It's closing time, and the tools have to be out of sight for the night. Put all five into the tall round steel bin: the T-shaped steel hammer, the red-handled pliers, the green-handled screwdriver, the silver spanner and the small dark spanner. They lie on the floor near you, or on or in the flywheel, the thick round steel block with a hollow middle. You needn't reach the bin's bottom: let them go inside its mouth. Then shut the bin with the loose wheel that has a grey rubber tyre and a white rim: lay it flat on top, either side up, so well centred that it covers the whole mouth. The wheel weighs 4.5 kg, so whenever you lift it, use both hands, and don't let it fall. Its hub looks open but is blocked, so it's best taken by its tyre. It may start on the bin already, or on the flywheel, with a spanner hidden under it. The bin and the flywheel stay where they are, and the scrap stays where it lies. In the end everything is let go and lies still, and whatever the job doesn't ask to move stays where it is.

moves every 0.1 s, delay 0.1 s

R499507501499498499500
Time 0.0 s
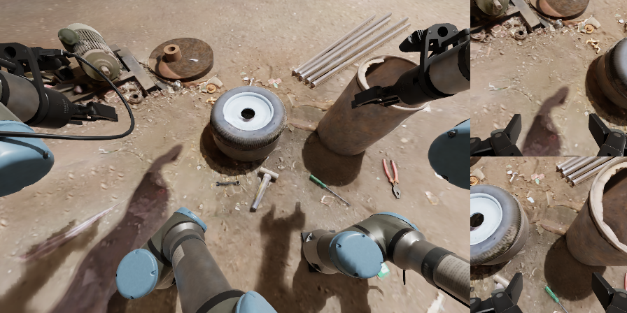C564 R592597339498590544600499507087 L410595324496587548600499510088

R498527501496494497500
R497555501492488494500
R497583498489482491500
R498602491486477490500
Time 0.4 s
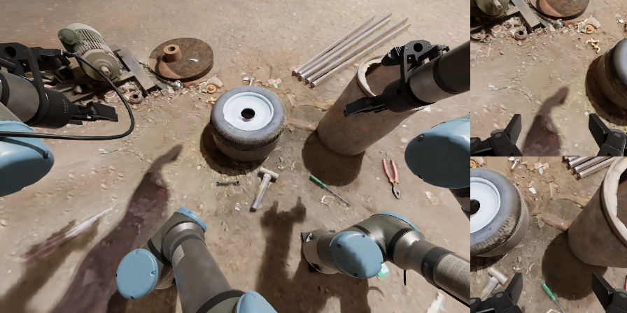C564 R591610339498592539599495517087 L410595324496587548600499510088

R501615480484474491500
R505618468482472492500
R508614457482472494500
R510602451483474495500
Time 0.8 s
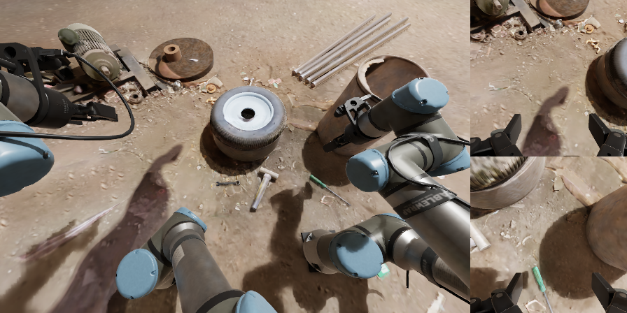C564 R592650331499598519587491549087 L410595324496587548600499510088

R511585450485478497500
R510564457489482498500
R507540471493488500500
R503518487497495500500
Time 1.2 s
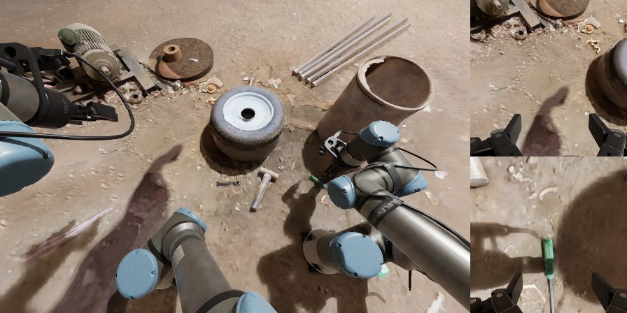C564 R596679314500600502571498571087 L410595324496587548600499510088

R501504497
hold
hold
hold
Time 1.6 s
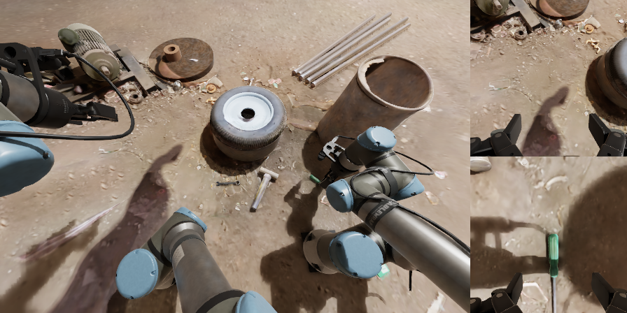C564 R596682312500600500569500572087 L410595324496587548600499510088

hold
R500500500500500500460
R500500500500500500460
R500500500500500500460
R500500500500500500473
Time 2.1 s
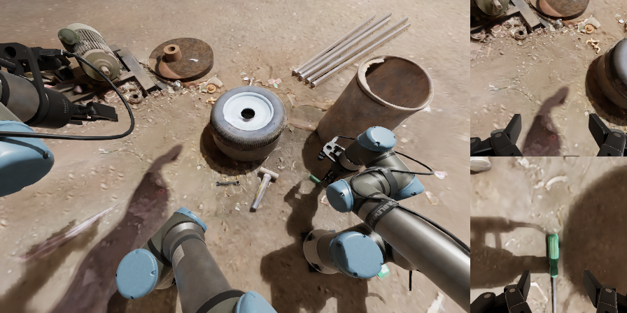C564 R596682312500600500569500572063 L410595324496587548600499510088

R500500500500500500487
hold
hold
hold
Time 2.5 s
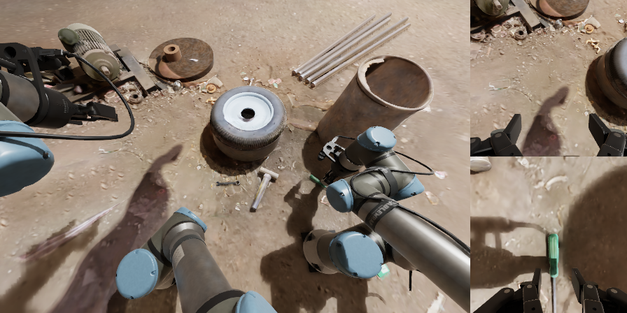C564 R596682312500600500569500572043 L410595324496587548600499510088

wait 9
R499507500
R499523500
R499537498
R499535497
R499518497
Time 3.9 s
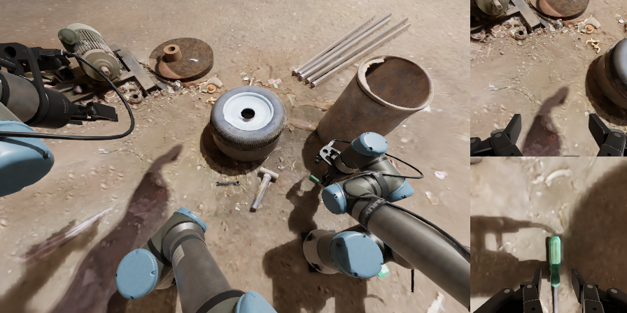C564 R596690312500600500569500572043 L410595324496587548600499510088

R499505500
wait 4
R500500500
R500501500
hold
R500502500
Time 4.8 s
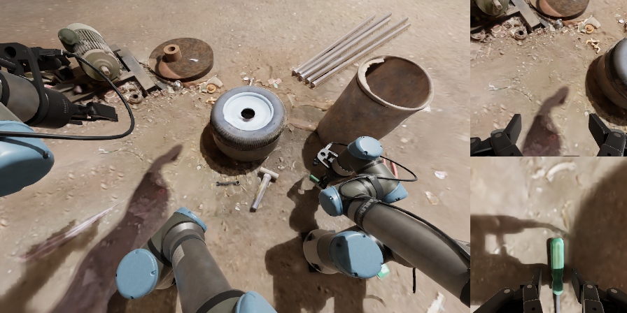C564 R596693312500600500569500572043 L410595324496587548600499510088

hold
R500502499
R500502499
R500502499
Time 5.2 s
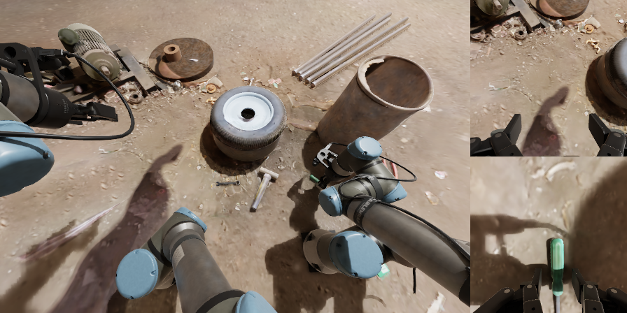C564 R596694312500600500569500572043 L410595324496587548600499510088

R500502500
hold
R500502500
hold
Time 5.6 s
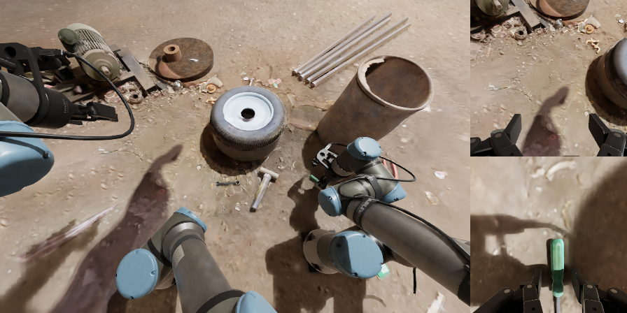C564 R596694312500600500569500572043 L410595324496587548600499510088

R500502499
R500502499
hold
hold
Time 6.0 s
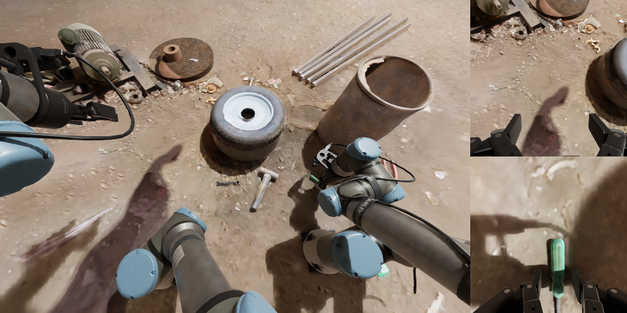C564 R596695311500600500569500572043 L410595324496587548600499510088

R500501500
R500502500
hold
hold
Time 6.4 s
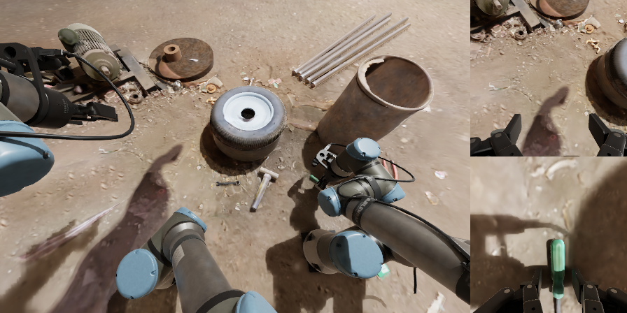C564 R596695312500600500569500572043 L410595324496587548600499510088

hold
R501501500
hold
R500501500
R500501500
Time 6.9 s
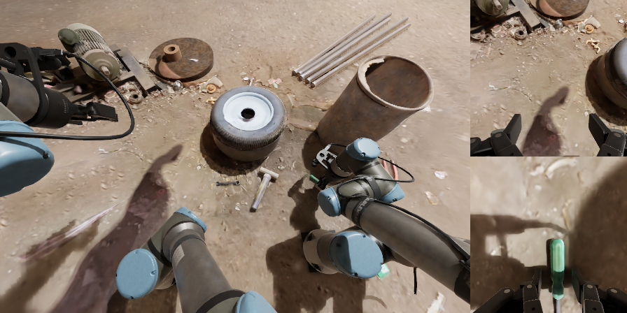C564 R596695312500600500569500572043 L410595324496587548600499510088

hold
hold
R500501500
hold
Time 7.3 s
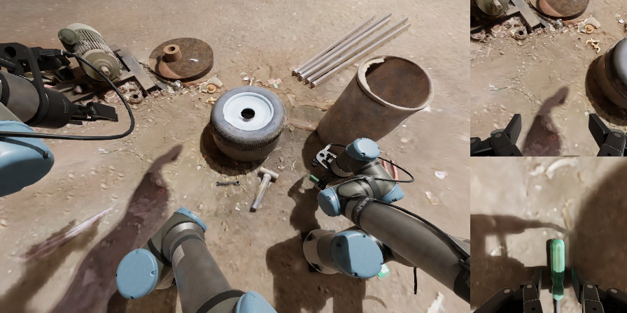C564 R596696312500600500569500572043 L410595324496587548600499510088

hold
R500501500
hold
R500502500
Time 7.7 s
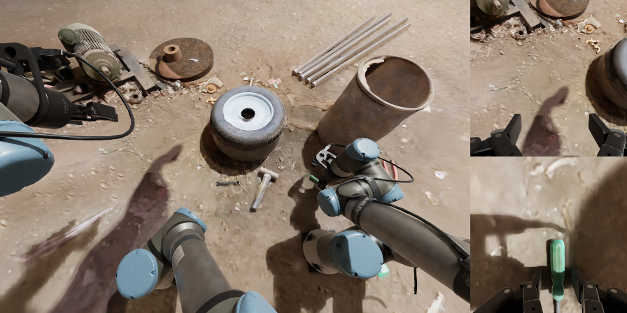C564 R596696312500600500569500572043 L410595324496587548600499510088

hold
hold
hold
R500501500
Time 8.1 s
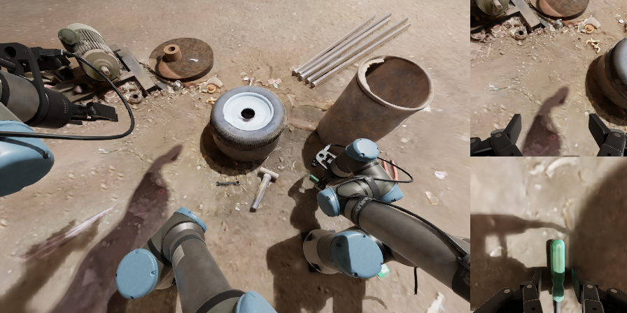C564 R596696312500600500569500572043 L410595324496587548600499510088

hold
hold
R500501500
hold
hold
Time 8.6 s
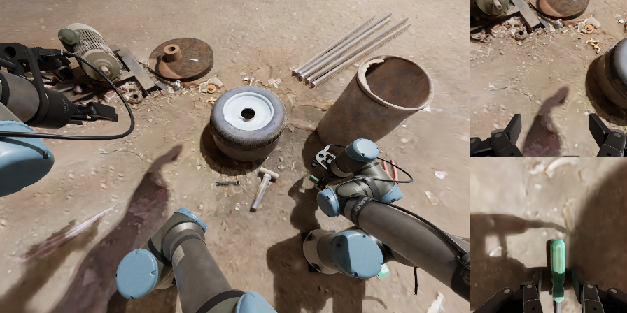C564 R596697312500600500569500572043 L410595324496587548600499510088

R500501500
hold
R500502500
R500500500
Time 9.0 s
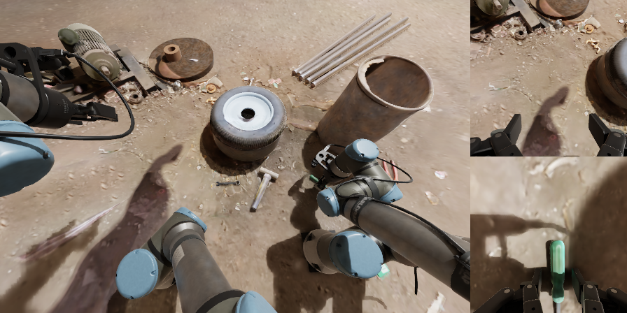C564 R596697312500600500569500572043 L410595324496587548600499510088

R500500500
R501498497
hold
hold
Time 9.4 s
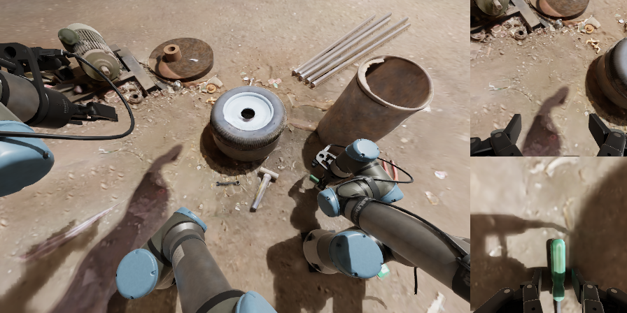C564 R596696311500600500569500572043 L410595324496587548600499510088

R500498501
R499496501
R499496501
R500498500
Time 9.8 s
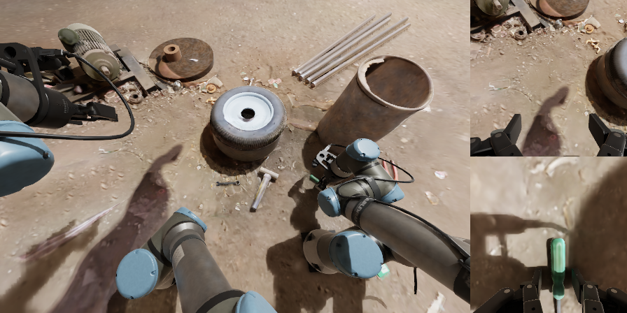C564 R596696311500600500569500573043 L410595324496587548600499510088

R500499500
hold
hold
hold
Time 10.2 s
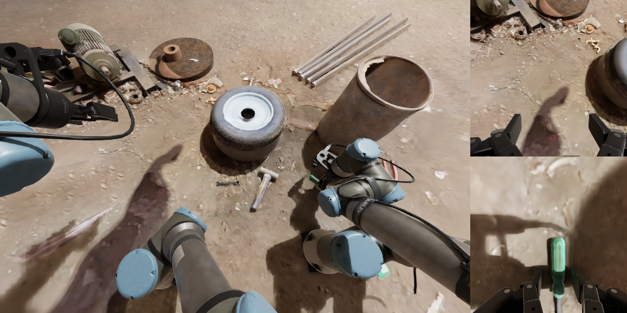C564 R596695311500600500569500573043 L410595324496587548600499510088

hold
R500500501500501500460
R500500500500501500460
R500500500500501500460
R500500500500500500475
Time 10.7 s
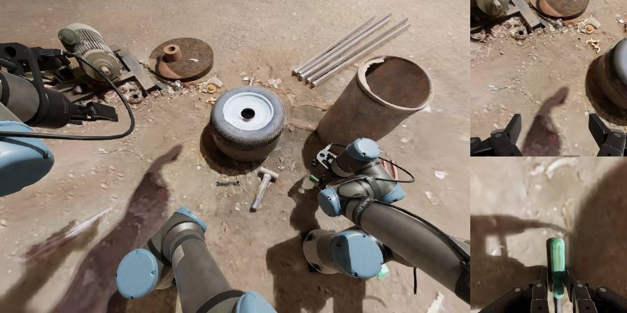C564 R596695311500600500569500572022 L410595324496587548600499510088

R500500500500500500482
R500501500500500500482
R500500500500500500482
hold
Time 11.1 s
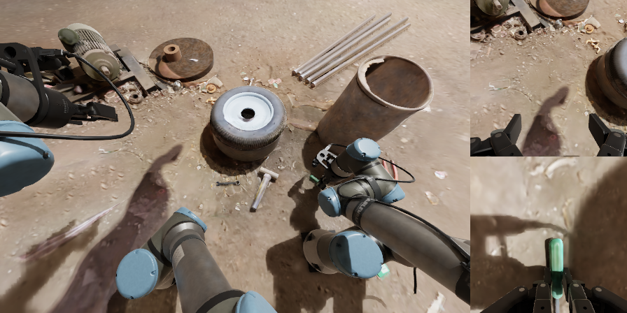C564 R596695311500600500569500572018 L410595324496587548600499510088

hold
hold
hold
R500488500
R500476501
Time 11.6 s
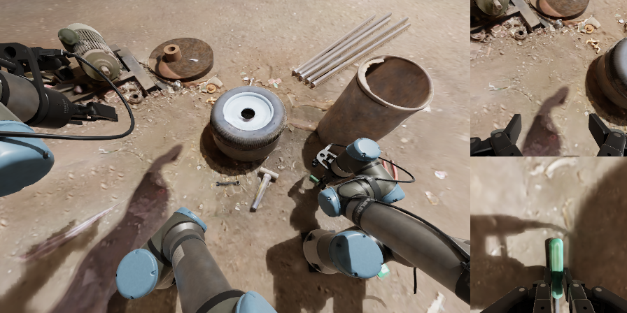C564 R596695311500600500569500572018 L410595324496587548600499510088

R502454505502503501490
R505443508503507501490
R508434512504511501490
R509435514504513500490
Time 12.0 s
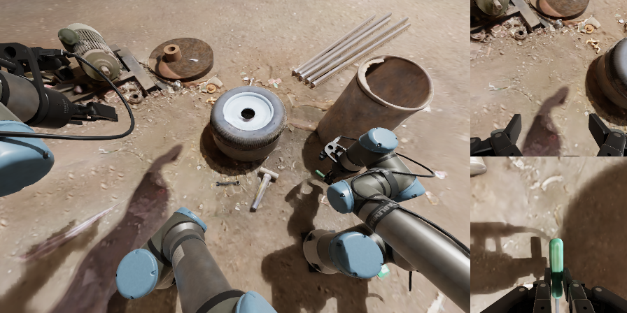C564 R597679313500600502573499568018 L410595324496587548600499510088

R510435516505514500490
R510435516505514501490
R510435516505514501490
R510435515505514501490
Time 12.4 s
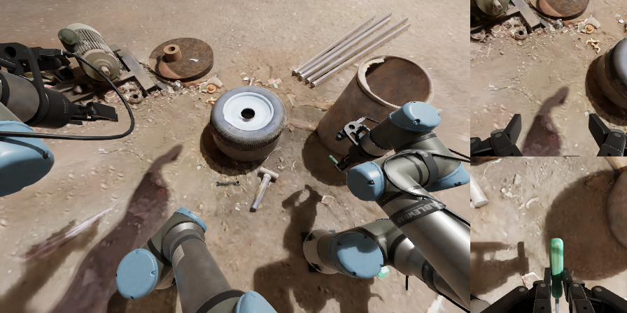C564 R600656318500600507583496555018 L410595324496587548600499510088

R511436516506515500490
R512437518506515501490
R515438522505515501490
R517440525505514501490
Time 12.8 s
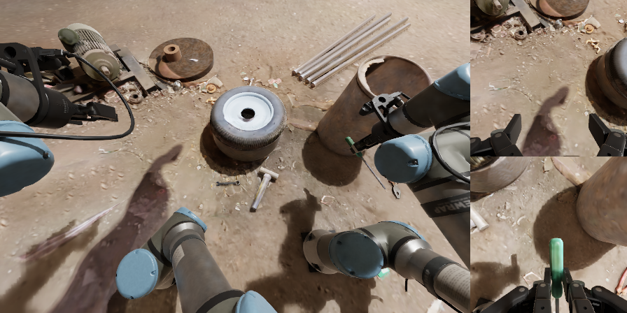C564 R604633324501599514592494539018 L410595324496587548600499510088

R521445530505515501490
R523448534505515500490
R526453539505515501490
R528456542505515500490
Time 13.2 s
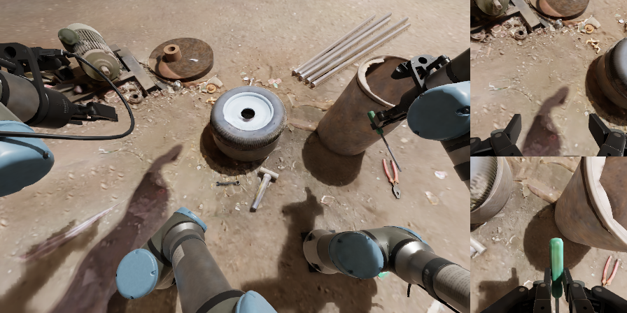C564 R611613335503598520598493521018 L410595324496587548600499510088

R531461544505515501490
R531462547505514501490
R532464547505514501490
R531464548505514501490
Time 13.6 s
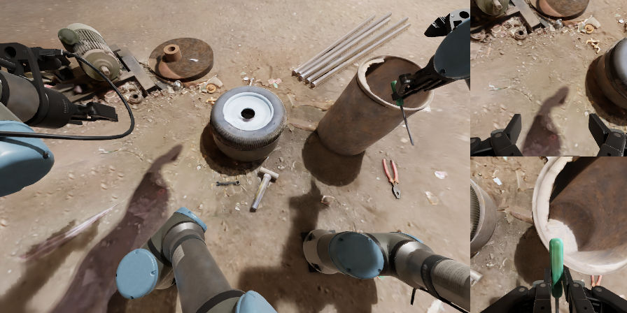C564 R622598351506597525600493502018 L410595324496587548600499510088

R532464547504514500490
R532464546504514501490
R532464547505514500490
R532465547505515501490
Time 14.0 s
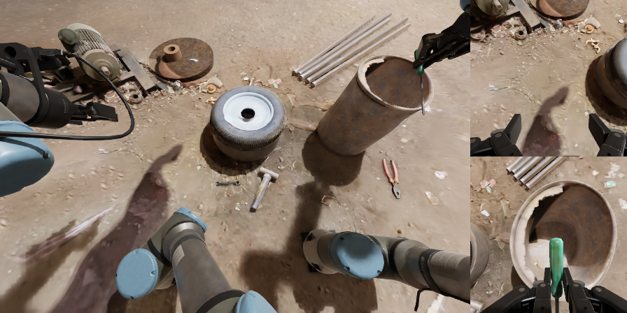C564 R633585368510595529599494485018 L410595324496587548600499510088

R532465547505514500490
R533464547504514501490
R521477530503509500490
R510491514501504501490
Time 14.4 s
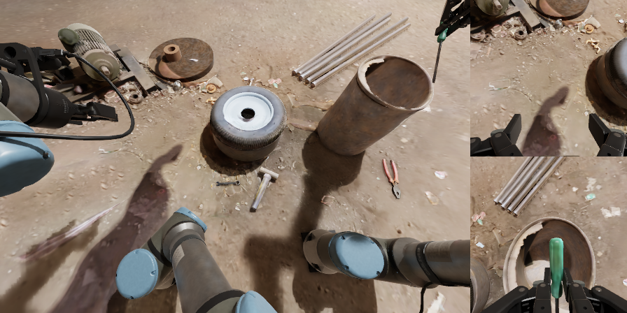C564 R644572384515593533595497468018 L410595324496587548600499510088

R501502500
hold
hold
hold
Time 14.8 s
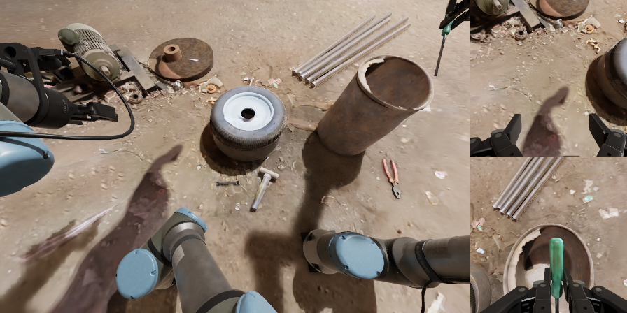C564 R646571386515593533594497466018 L410595324496587548600499510088

R502517505498500500490
R506560516495500502490
R510614523490500504490
R511650519487500506490
R506603509491500504490
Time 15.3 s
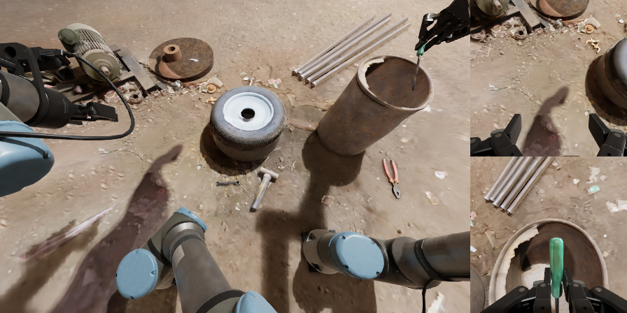C564 R648596392512596526594498466018 L410595324496587548600499510088

R504590499492500504490
R503561497495500503490
R502552496495500502490
R501513499
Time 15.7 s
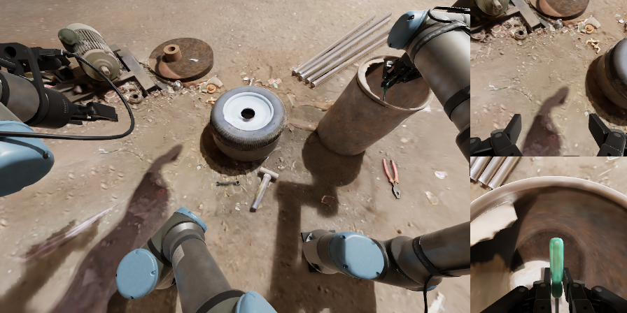C564 R650629392507598516594499466018 L410595324496587548600499510088

hold
hold
hold
R500499500500500500540
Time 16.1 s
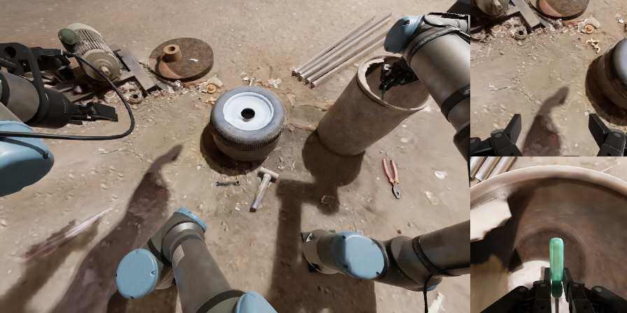C564 R650630392507599516594498467018 L410595324496587548600499510088

R500499500500500500540
R500498500500500500540
R500498500500500500533
R499487499501500500521
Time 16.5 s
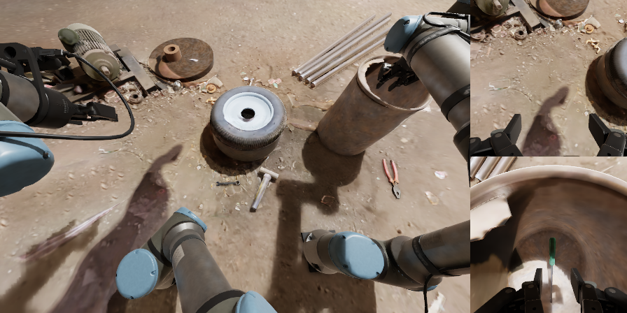C564 R650630392507599515594498467046 L410595324496587548600499510088

R498477498502500499510
R497455495505500498500
R496442493506500498500
R502436481504499499500
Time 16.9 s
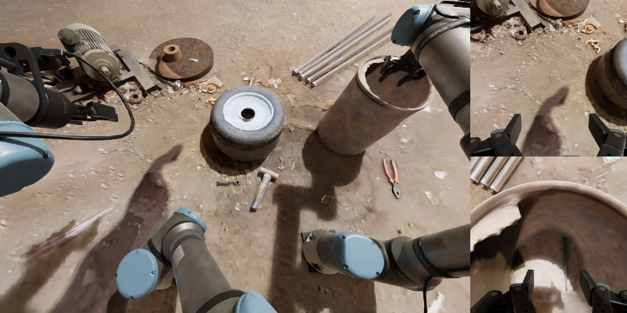C564 R649621391509598519594498466062 L410595324496587548600499510088

R507442471501498500500
R515452458497497500500
R518457452496496501500
R520461448494495502500
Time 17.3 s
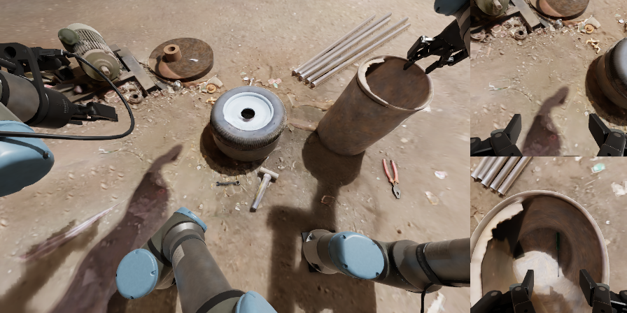C564 R652601380508598519595498469062 L410595324496587548600499510088

R520462447495495502500
R520462448495495502500
R521463447495496502500
R521462448494495502500
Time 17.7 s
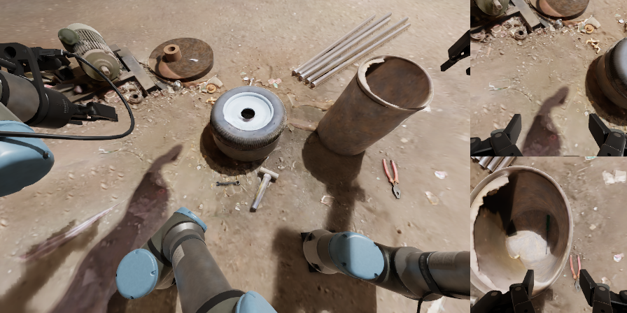C564 R659588361505599512597498475062 L410595324496587548600499510088

R521462447494496502500
R521462448495495502500
R521464448495496502500
R521465448495495502500
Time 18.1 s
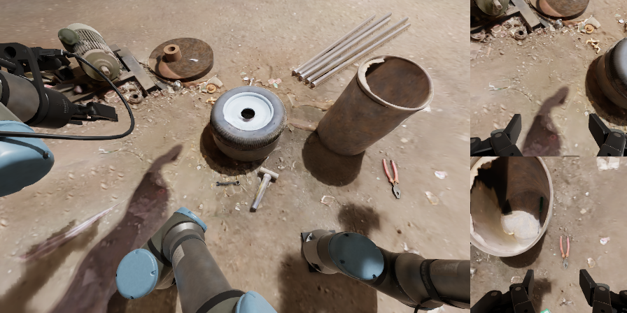C564 R667574342502600506598499480062 L410595324496587548600499510088

R521464448494495502500
R514477467496497501500
R506490486
hold
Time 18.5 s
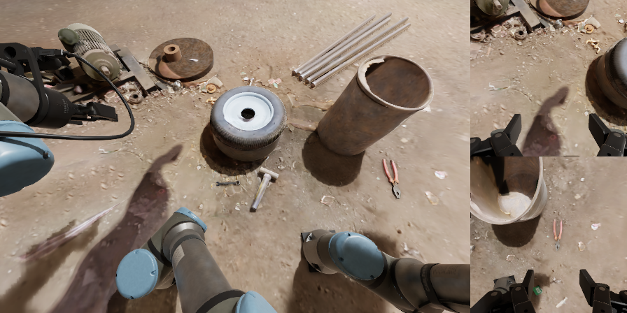C564 R673563326500600500599500485062 L410595324496587548600499510088

hold
R501503502
R506513506
R512528512
R518544517
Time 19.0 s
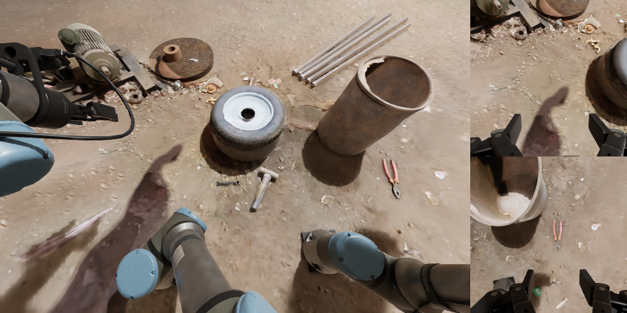C564 R674566328500600500599500485062 L410595324496587548600499510088

R522560519
R524574519
R524587515
R521596510
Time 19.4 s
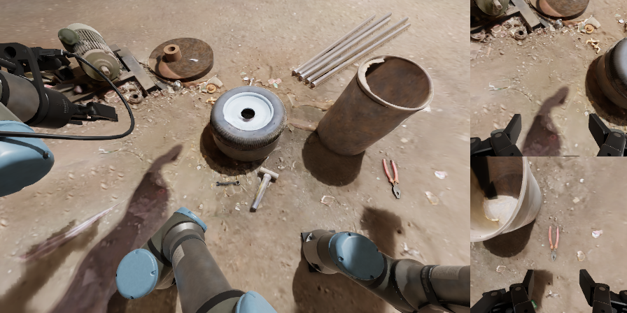C564 R682589335500600500599500485062 L410595324496587548600499510088

R518604502
R512608493
R507609483
R500608475
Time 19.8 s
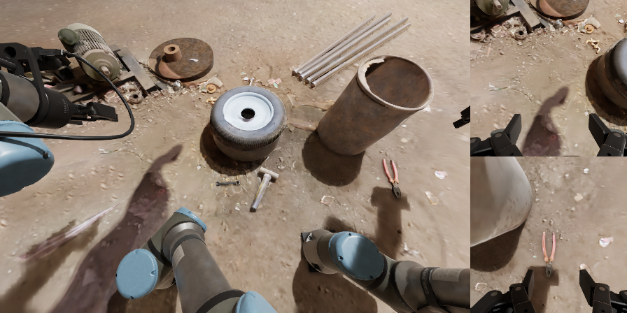C564 R688626335500600500599500485062 L410595324496587548600499510088

R494601468
R488593463
R485582461
R483568462
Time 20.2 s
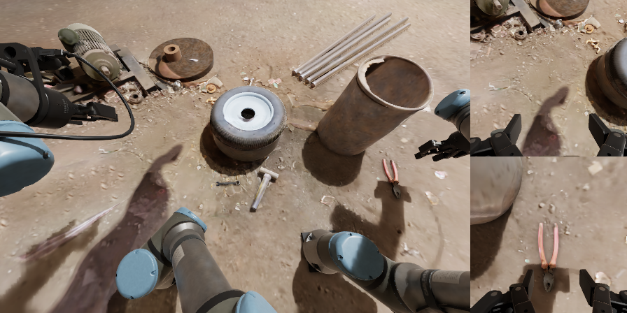C564 R686662323500600500599500485062 L410595324496587548600499510088

R484554466
R486539473
R492523483
R496510492
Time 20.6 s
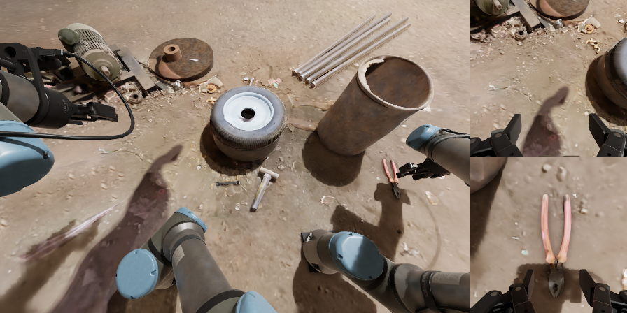C564 R680680312500600500599500485062 L410595324496587548600499510088

R499503498
hold
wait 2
R502514501
R504539501
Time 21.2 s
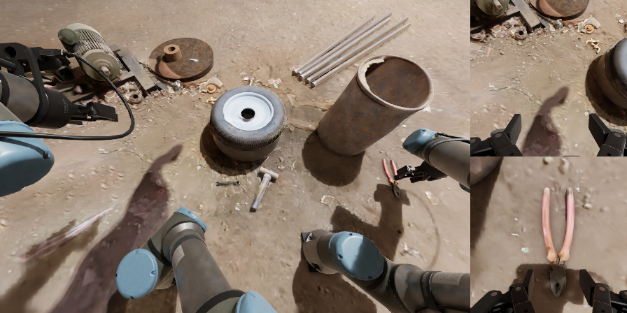C564 R680682311500600500599500485062 L410595324496587548600499510088

R504550500
R502534499
R500511500
hold
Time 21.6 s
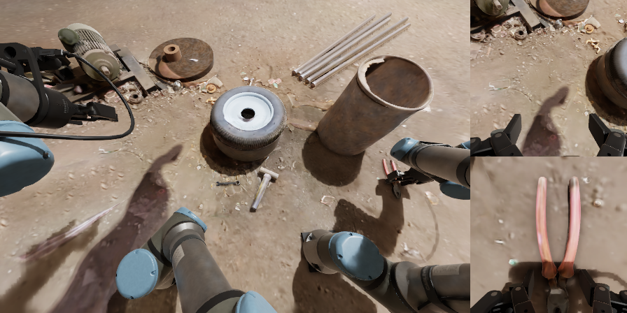C564 R681695311500600500599500485062 L410595324496587548600499510088

hold
hold
R500501499
R500502499
R500502499
R500502500
hold
R500502500
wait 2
R500501500
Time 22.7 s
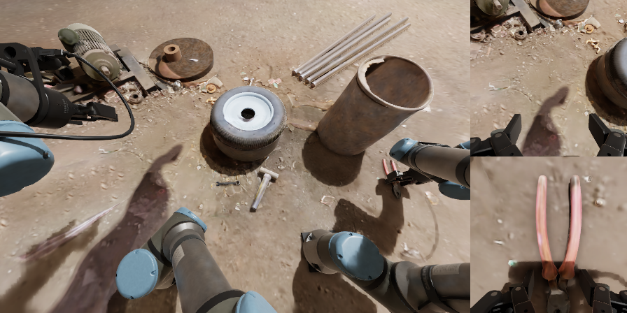C564 R681696311500600500599500485062 L410595324496587548600499510088

R500502500
hold
hold
hold
R500501500
hold
R500502500
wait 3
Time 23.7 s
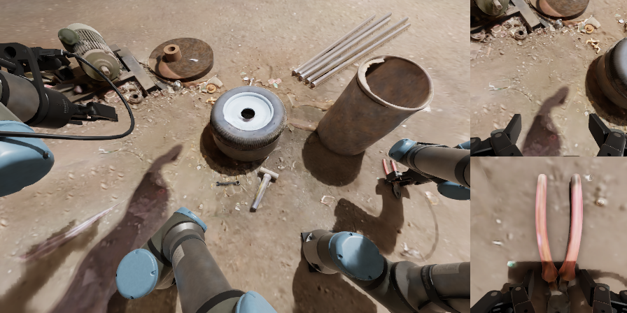C564 R681697311500600500599500485062 L410595324496587548600499510088

R500501500
hold
hold
R500501500
hold
hold
R500501500
hold
R500502500
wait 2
R500500500
hold
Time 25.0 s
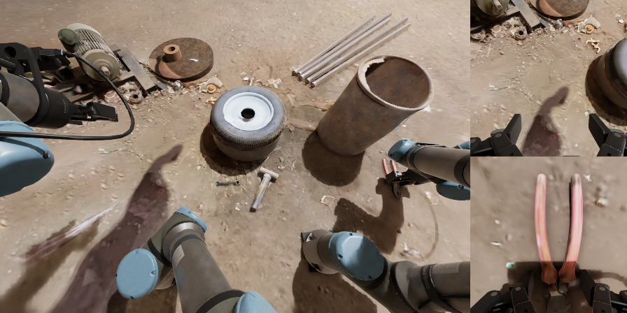C564 R681697311500600500599500485062 L410595324496587548600499510088

R500499500
hold
R500496500
R500493500
R500493501
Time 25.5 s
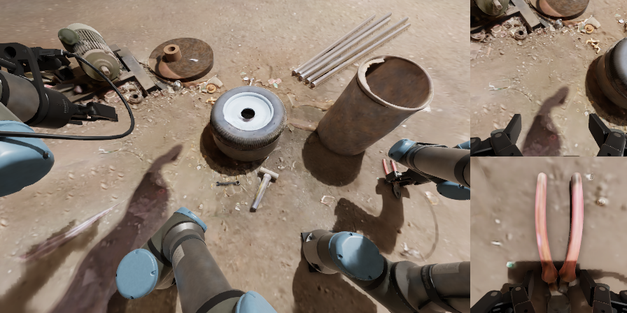C564 R680697311500600500599500485062 L410595324496587548600499510088

R501495501
R501498501
hold
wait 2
R500499501501500500460
